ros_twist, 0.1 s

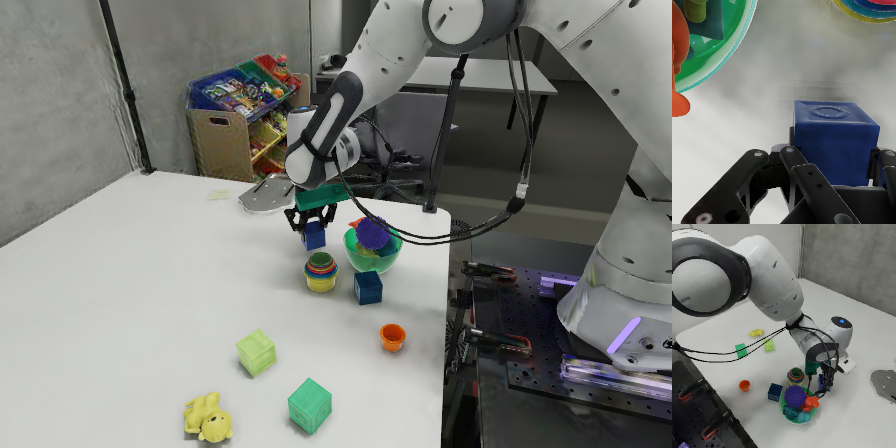R 602 -253 57, -1 -4 -100, 79 61 -3, 48. Camera 326 550 640, 21 -81 -54, -97 -26 0

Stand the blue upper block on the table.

twist: {linear: {x: 0.002, y: 0.001, z: -0.030}, angular: {x: 0.03, y: 0.00, z: 0.00}}
gripper: {position: 0.008}
